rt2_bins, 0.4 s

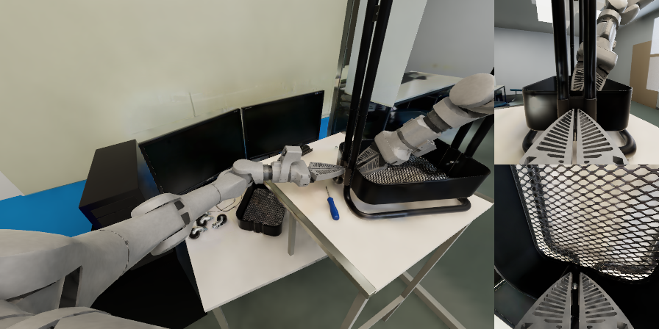R 647 -177 102, 23 54 -81, -90 -20 -38, 12. L 641 -130 105, 22 -97 -7, -98 -22 0, 3. Base. Head 13 36. Camera 45 35 548, 79 22 -58, 20 -98 -9

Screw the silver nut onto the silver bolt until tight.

0 128 130 131 136 86 131 228 128 128 128 128 128 128 248 128 128 128 128 128
